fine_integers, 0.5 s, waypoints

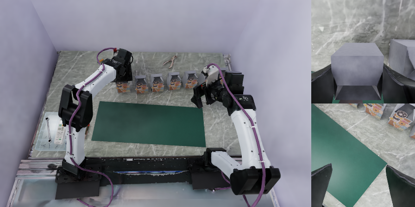R 270 -258 238, 67 40 -62, 51 -86 0, 87. L 464 109 111, 58 5 -82, 8 -100 0, 63. Camera -160 24 952, 48 -9 -87, -8 -100 6
26974,-25757,23846,-25392,-6985,-12271,8735,46366,10946,11107,-29664,-1154,-9467,6306

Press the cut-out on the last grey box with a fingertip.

26974,-25757,23846,-25477,-6909,-12260,8775,46720,10969,9004,-29704,-1264,-9408,5210
